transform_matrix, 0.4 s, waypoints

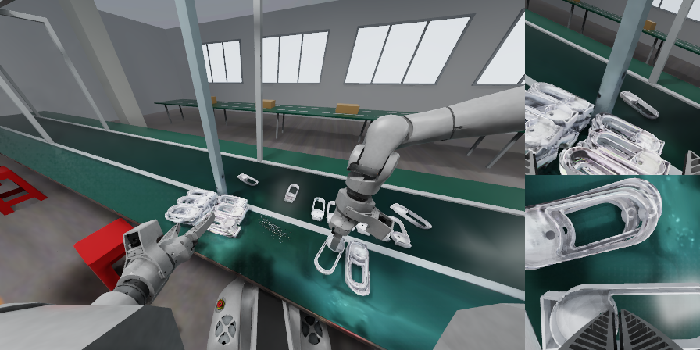R 183 -227 114, 0 0 -100, -74 67 0, 4. L 215 256 207, 94 -2 -35, 10 -95 30, 119. Base. Camera -117 26 611, 84 0 -55, 0 -100 0
right matrix: -0.674 -0.739 0.000 0.183 -0.739 0.674 0.003 -0.227 -0.003 0.002 -1.000 0.114; gripper: 0.004
left matrix: 0.338 0.097 0.936 0.215 0.317 -0.948 -0.016 0.256 0.886 0.302 -0.352 0.207; gripper: 0.119
base: 0.000 0.000 0.000

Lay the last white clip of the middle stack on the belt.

right matrix: -0.674 -0.739 0.000 0.183 -0.739 0.674 0.003 -0.226 -0.003 0.002 -1.000 0.116; gripper: 0.000
left matrix: 0.338 0.097 0.936 0.215 0.317 -0.948 -0.016 0.256 0.886 0.302 -0.351 0.207; gripper: 0.118
